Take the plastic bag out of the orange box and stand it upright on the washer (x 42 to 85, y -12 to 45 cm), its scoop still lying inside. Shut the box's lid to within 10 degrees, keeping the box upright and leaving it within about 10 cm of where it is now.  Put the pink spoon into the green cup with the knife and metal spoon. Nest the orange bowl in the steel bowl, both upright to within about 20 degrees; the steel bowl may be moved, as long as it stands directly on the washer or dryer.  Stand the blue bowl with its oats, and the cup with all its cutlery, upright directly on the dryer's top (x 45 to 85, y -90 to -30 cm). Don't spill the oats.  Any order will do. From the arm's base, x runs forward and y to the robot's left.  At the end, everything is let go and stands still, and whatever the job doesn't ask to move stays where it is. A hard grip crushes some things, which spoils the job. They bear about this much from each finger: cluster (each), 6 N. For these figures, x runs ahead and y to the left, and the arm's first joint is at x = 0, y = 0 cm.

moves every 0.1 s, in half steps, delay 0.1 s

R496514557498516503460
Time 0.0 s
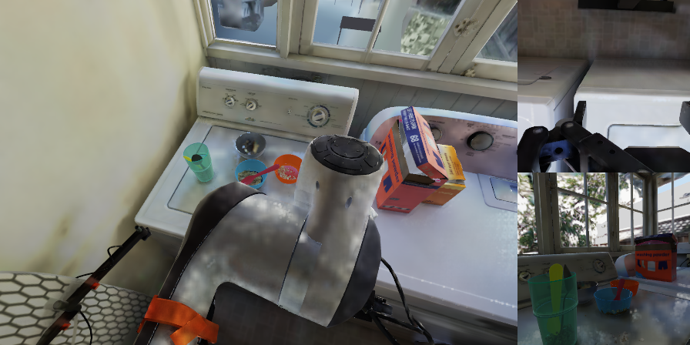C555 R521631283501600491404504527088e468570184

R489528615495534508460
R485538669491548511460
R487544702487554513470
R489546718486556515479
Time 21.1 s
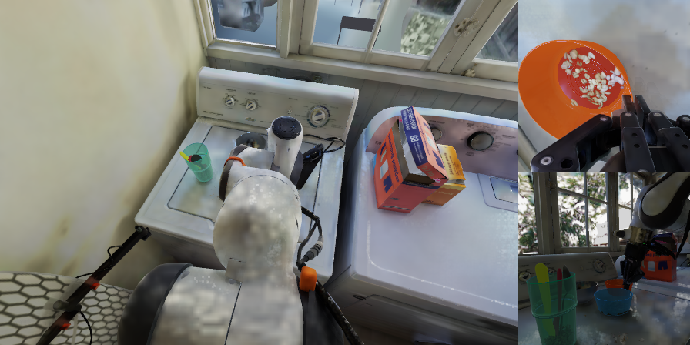C555 R517680382503595531440527424003e491572256

R504500512
R503502509
R503474507
R502444504
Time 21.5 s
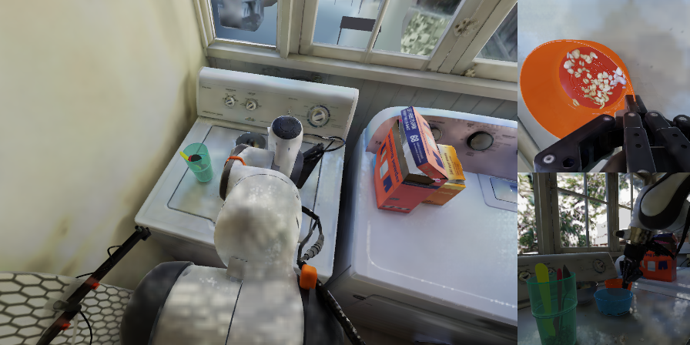C555 R517679383503595532440528425003e491572256

R500418500
R498402489
R496394481
R494392477
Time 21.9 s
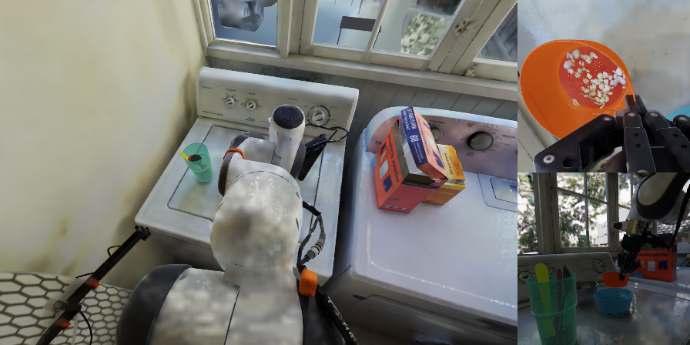C555 R518668387504594534440530425003e490571255

R492422476
R492454476494502501497
R492482476493502503497
R491496477493502503497
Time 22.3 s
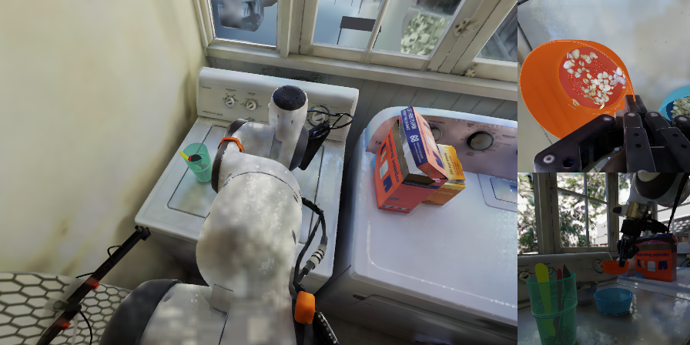C555 R518659386504594535440530426003e489569251

R493500478493500503497
R493498481
R494496484
R494492487
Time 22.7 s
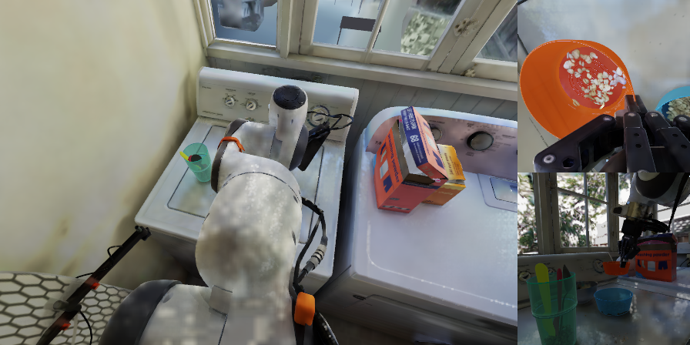C555 R518659385504594533440528425003e489569251

R497492491
R497494493
R498498496
R497502498
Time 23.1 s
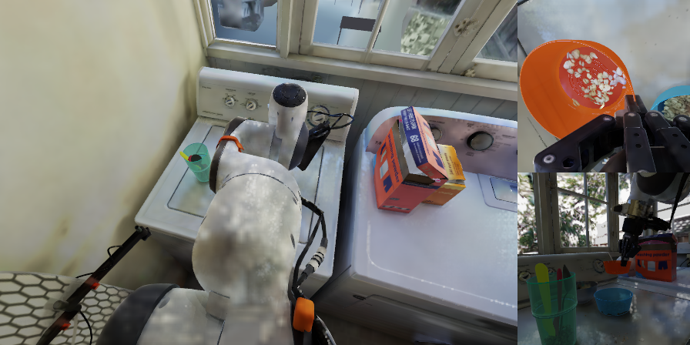C555 R517658384504595532440528425003e489569250

R498504499
R498506499
R498506499
R498504499
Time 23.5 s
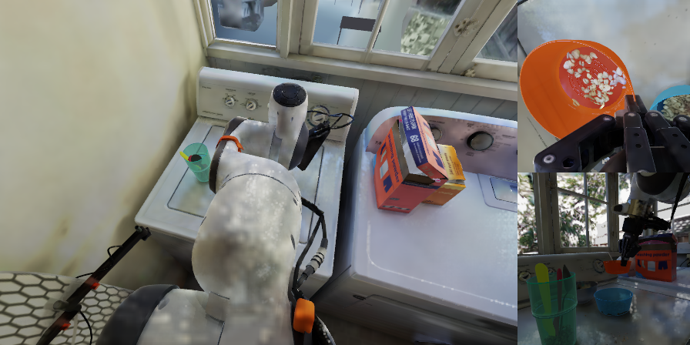C555 R517658384504595532440527425003e489569250

hold
hold
hold
hold
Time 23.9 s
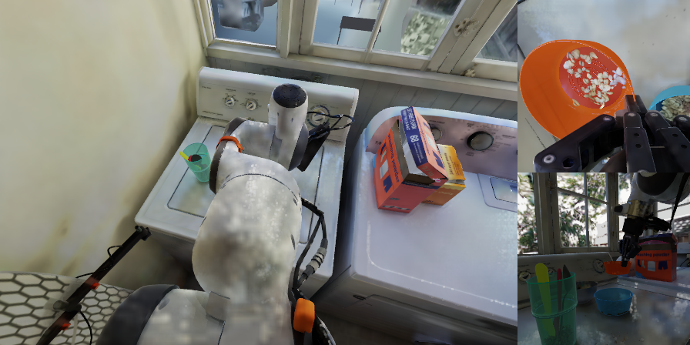C555 R517658383503595531440527425003e489569250

R456500526501508498497
R413500553501518498497
R374502575501524498497
R355504594502526497497
R362506601501526496497
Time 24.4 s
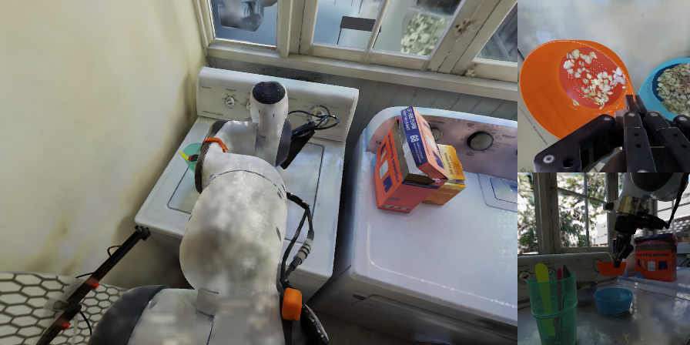C555 R501658389505595532432527431003e486570253

R379510600499526497497
R404514592498524496497
R423516586498522496497
R456534567497516493497
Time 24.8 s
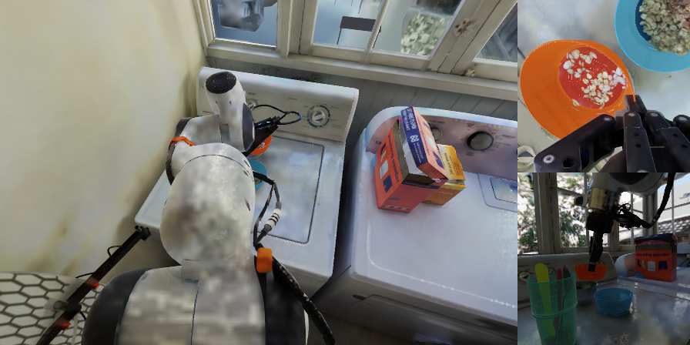C555 R483658398507595532425526439003e483573260

R481552552497512493497
R502558537497506493497
R513558528498504492497
R514546526501502491497
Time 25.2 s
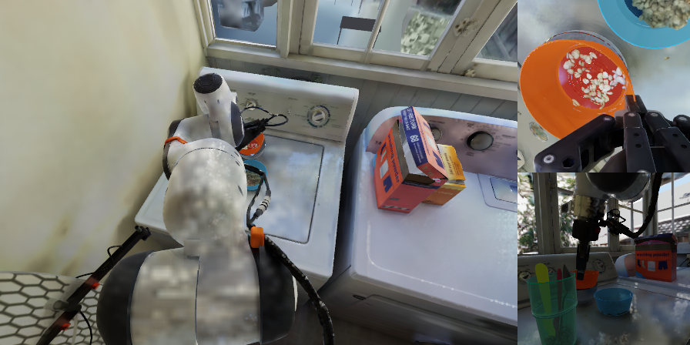C555 R477665402508595529422525442003e482577266

R511538527503502492497
R508526524504502493497
R506518523504500493497
R506510520504500493497
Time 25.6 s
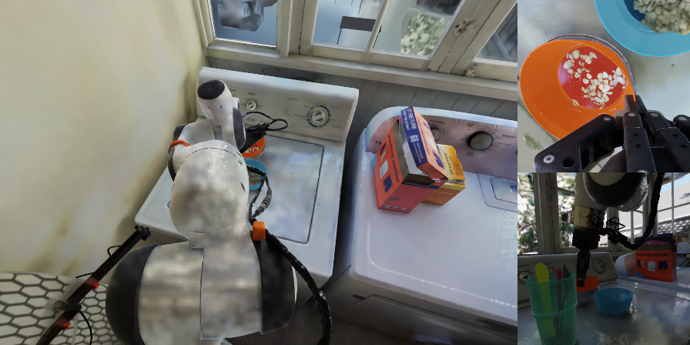C555 R478669403509595529422524443003e482579268

R507506519503500492497
R508506517503500492521
R508508517503500492521
R505508518502500494520
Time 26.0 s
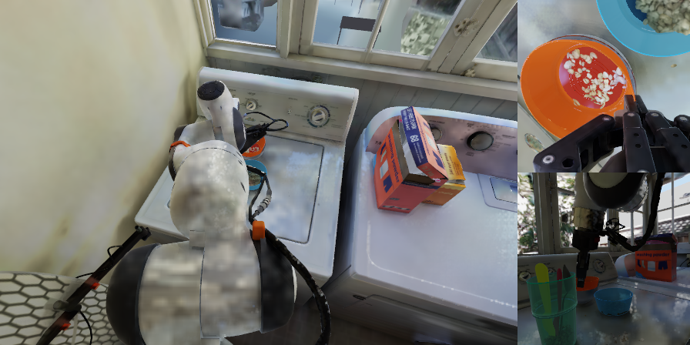C555 R478670403510595529422526443008e482579269

R502506516502500497511
R501504513
R502502508
hold
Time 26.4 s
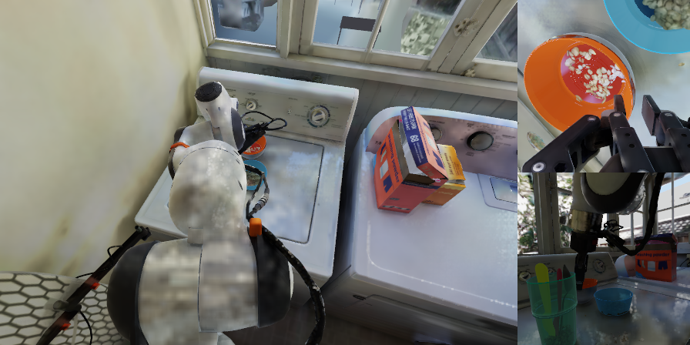C555 R479671405512595530423528443024e481580270

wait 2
R499498497
R498498496
R498500496
R498500496
R498500496
R498500496
R499500494
R497472491
R495444485
R491420477
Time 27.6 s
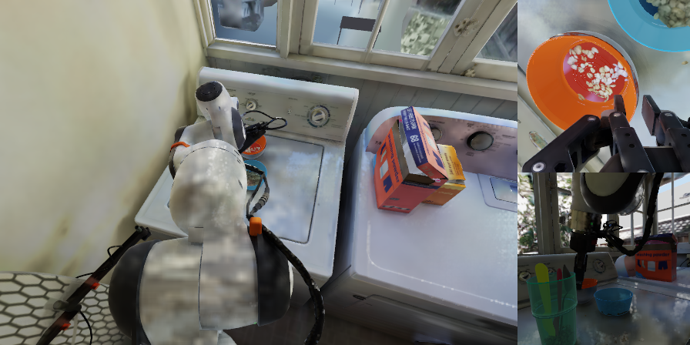C555 R479670406512594531423528443024e481580270

R485404469496498502500
R452402459494480520508
R421406453492462538508
R400416452490448551506
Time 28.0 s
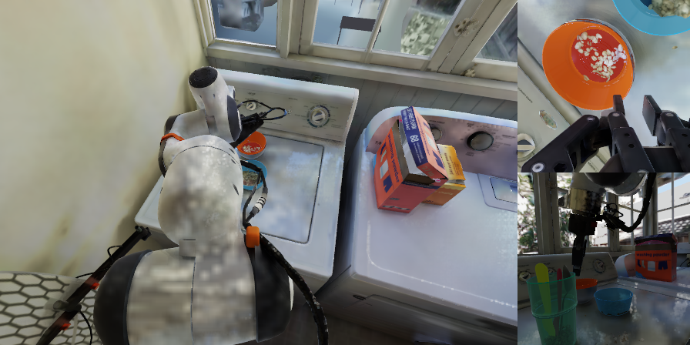C555 R475657404507594532424526441029e481577266

R399422453491442554500
R397426457492438557500
R390426459493436558500
R422446473496452543500
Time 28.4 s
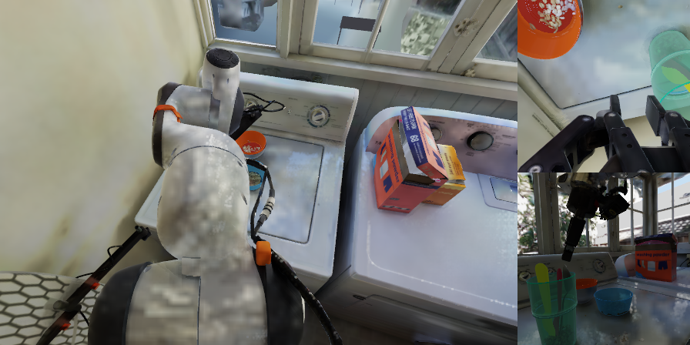C555 R457645397470592524441502420032e483574262

R453464488500470526500
R477484499500482514500
R483494501501488510500
R487496501499490509500
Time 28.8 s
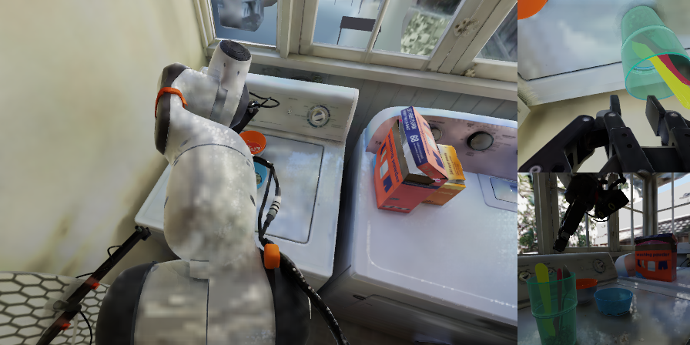C555 R453641395461590521449497414032e485575262

R490494501499492509500
R496492499500494507500
R499494502
hold
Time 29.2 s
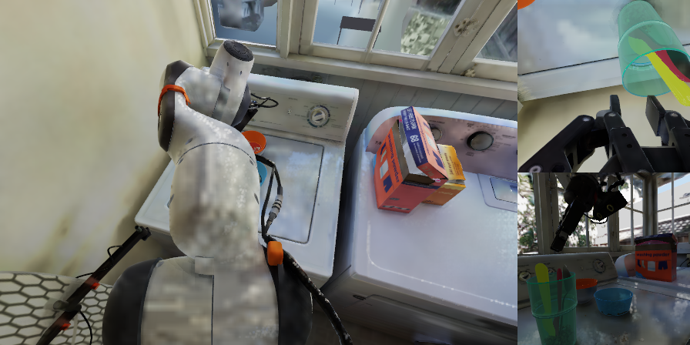C555 R452641395457588519452496413032e485575263

hold
R497500498
hold
hold
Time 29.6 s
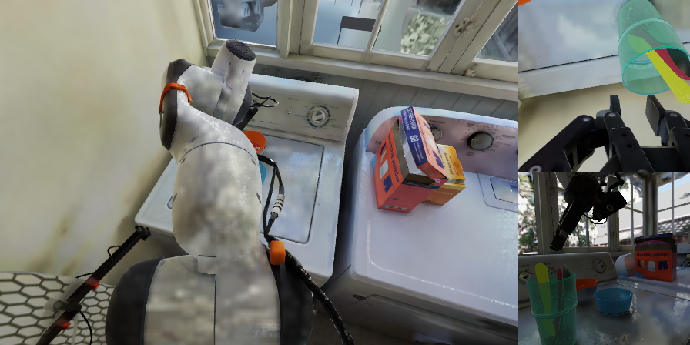C555 R451640396456588519453495412032e486576263

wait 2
R501528498
R500554500
R499572502
R497578505
R492572509
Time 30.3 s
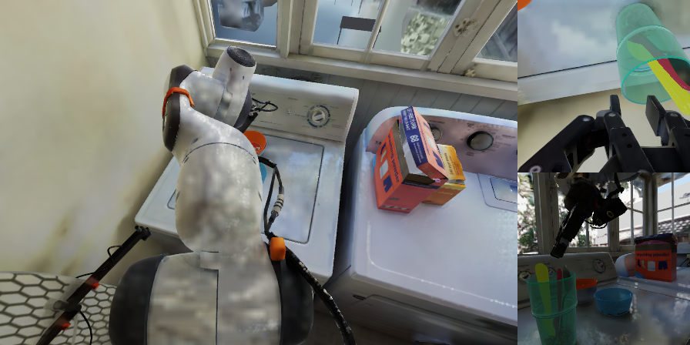C555 R451646395456588517453494412032e486576264

R486560510
R482552510
R479548510
R485534509504502498468
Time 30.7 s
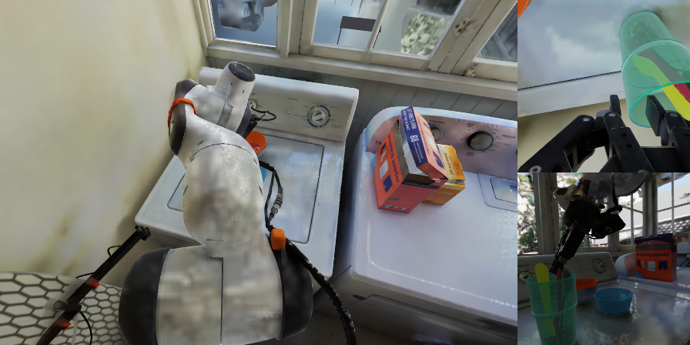C555 R450656396456588517453493412032e486578267

R491522506504502498468
R497512505504502498471
R499506504505504496480
R499504504505504496490
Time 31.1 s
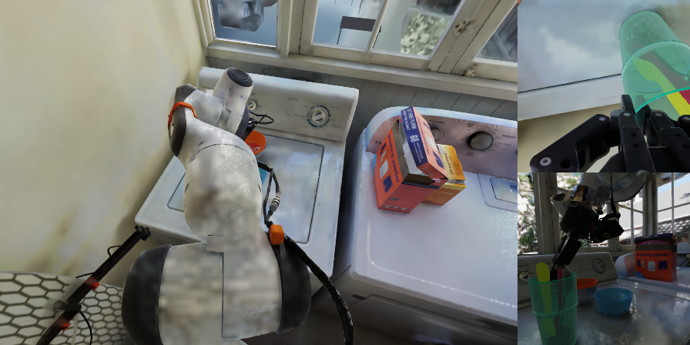C555 R448658397455588516453492412005e486579268

R499504504505502496495
R499504502504502498495
R499506497502502497495
R502480497
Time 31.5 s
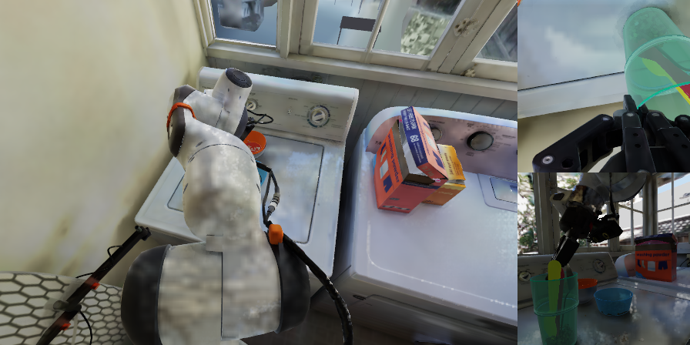C555 R448658398456588518452494412005e486579268

R502456494
R504432493
R506410494
R507424493
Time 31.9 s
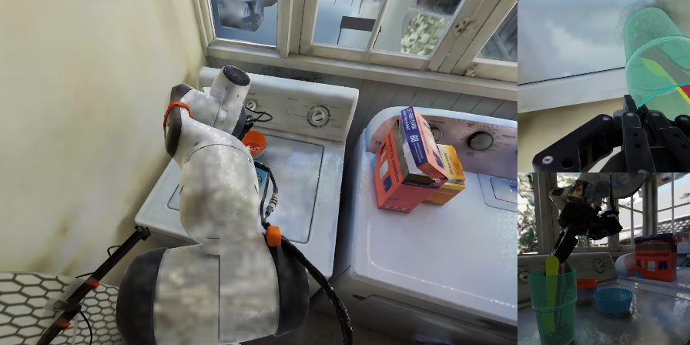C555 R447653398456588520452496412005e485578266

R507446493
R507470493494500498495
R508486495494500498495
R508490495494500498495
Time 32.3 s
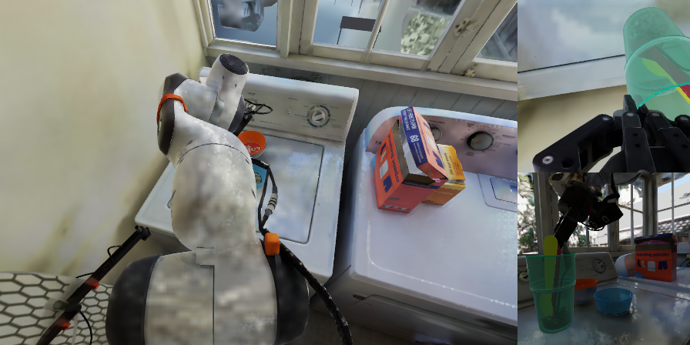C555 R447648397456588521452497412005e485576265

R508490498
R504492501
R501496503
R498500503
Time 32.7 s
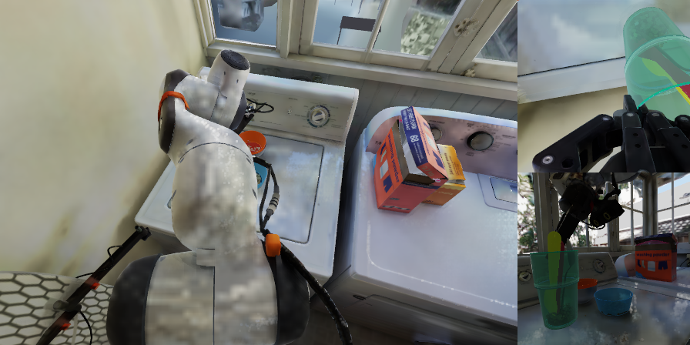C555 R449646397457588519452495413005e485576265

R498504503
R498504503
R499504504
R499502504
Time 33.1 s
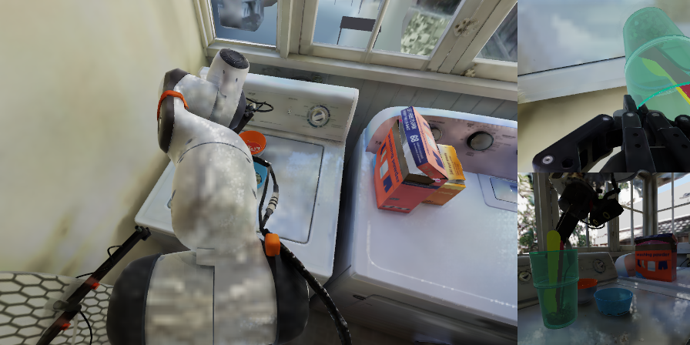C555 R448646397457588519452495412005e485577265

hold
hold
hold
hold
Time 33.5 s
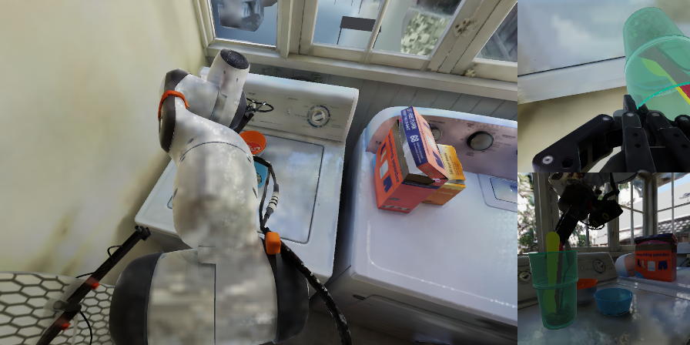C555 R448646397457588519452495412005e485576264

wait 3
R552480467500528500495
R602460435500554500495
R652442403500576500495
R674430372502586501495
R683432355503584499495
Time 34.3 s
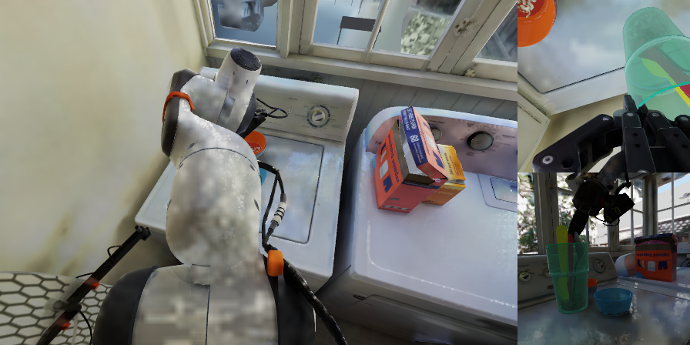C555 R465640393464589529429494430005e484571254

R679442350503582499495
R679458354503574499495
R676468362504566501495
R679480373504556501495
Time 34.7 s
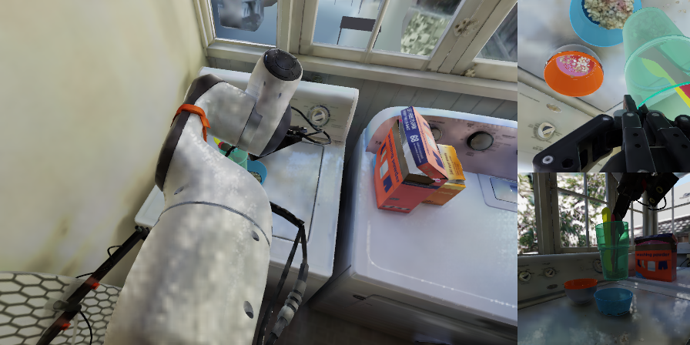C555 R490630377477589539410495457005e482564235

R680484381503550502495
R682490390503542502495
R682494397503534502495
R680496400502526501495
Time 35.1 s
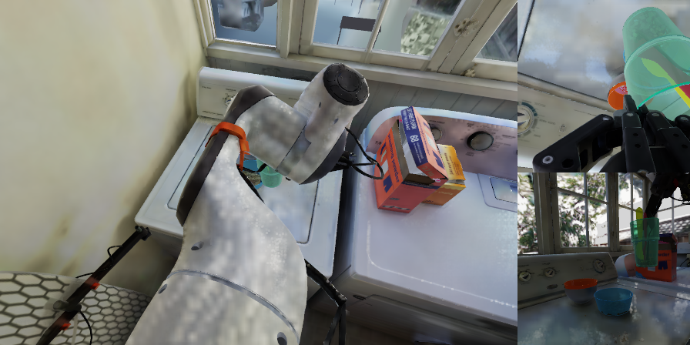C555 R520626362487589544402495481005e480562224

R679498402502520501495
R678496404502518501495
R679492409502516501495
R679488416502516501495
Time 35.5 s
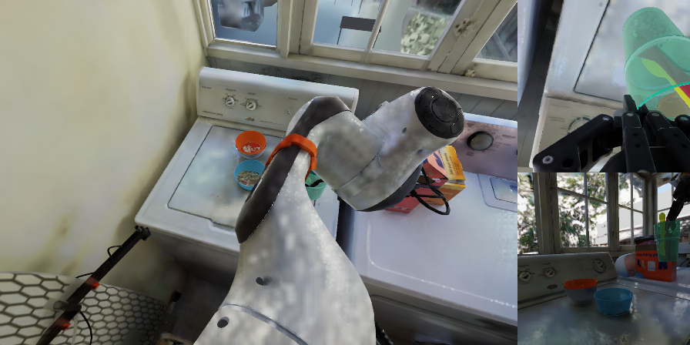C555 R550625347493588546400495495005e482562221

R683488424502514501495
R686490431502514501495
R690490436501514503495
R691490438501514503495
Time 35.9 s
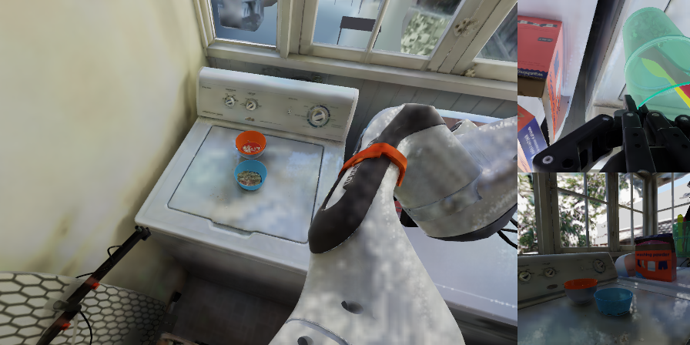C555 R578622333499589546400496506005e488562223

R694490441502514504495
R696494442503516502495
R700498439503518502495
R699508437503526502495
